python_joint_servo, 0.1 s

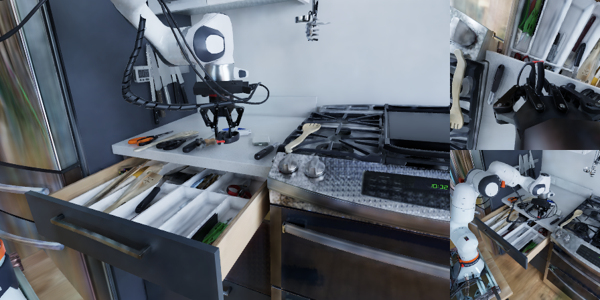R joints 12 22 -6 -103 3 125 -30, 641 77 73, -1 0 -100, -55 83 0, 39. Camera 39 -502 318, 68 65 -33, 68 -73 -6
arm.servo_j([0.214, 0.378, -0.106, -1.795, 0.056, 2.188, -0.519])
arm.gripper.move(0.039)

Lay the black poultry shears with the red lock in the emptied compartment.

arm.servo_j([0.218, 0.378, -0.106, -1.799, 0.056, 2.202, -0.516])
arm.gripper.move(0.000)
